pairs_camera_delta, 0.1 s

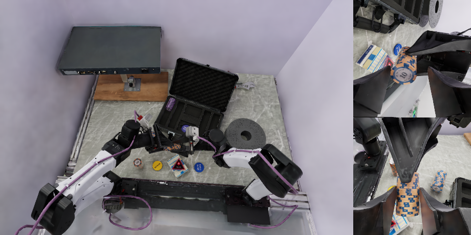R -13 129 837, -100 -1 3, 3 -89 46, 39. L -44 123 834, 81 -5 58, 52 -39 -76, 66. Camera 956, 2 -46 -89

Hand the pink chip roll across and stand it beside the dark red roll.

R: position x=+0 y=+0 z=+1 rotation rx=-0.1 ry=+0.2 rz=+0.0 grip=-14 | L: position x=+0 y=+0 z=+1 rotation rx=+0.0 ry=-0.2 rz=+0.0 grip=-40
